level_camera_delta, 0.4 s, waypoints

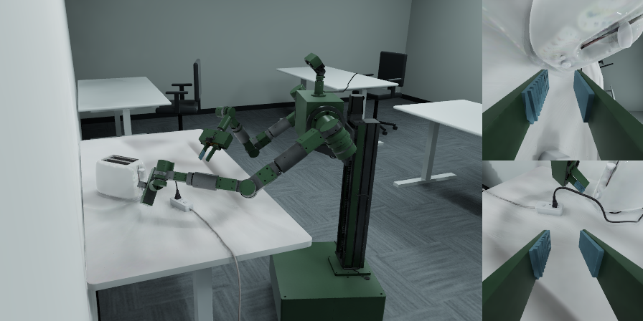R -174 680 1901, -44 62 -65, -83 0 57, 37. L -412 756 1703, -38 44 81, 27 -78 56, 31. Base. Head 0 38. Camera 826, 0 34 94, 100 0 0

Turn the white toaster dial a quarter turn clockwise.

R500500500500500500499 L485521551502500499501 B500500500
